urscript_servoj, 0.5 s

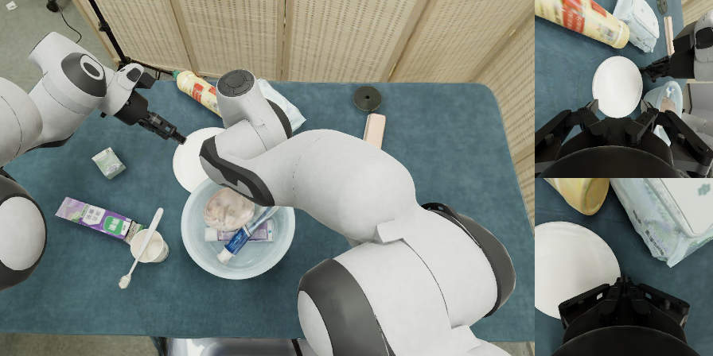R joints 18 49 12 -88 -17 136 -17, 620 76 20, 2 -4 -100, 18 -98 5, 1. L joints 17 39 -4 -96 -35 112 15, 618 269 91, -12 -61 -78, -40 -69 60, 85. Camera 234 -8 851, 37 4 -93, 11 -99 0
servoj([0.3223, 0.8509, 0.2056, -1.5440, -0.2941, 2.3652, -0.2970]) # right
rq_move(251) # right
servoj([0.2883, 0.6798, -0.0659, -1.6703, -0.6145, 1.9634, 0.2566]) # left
rq_move(1) # left

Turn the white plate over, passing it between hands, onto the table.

servoj([0.3279, 0.8812, 0.2157, -1.5430, -0.2841, 2.3844, -0.2898]) # right
rq_move(255) # right
servoj([0.0517, 0.5288, 0.0582, -1.9881, -0.1572, 2.4573, 0.4609]) # left
rq_move(0) # left
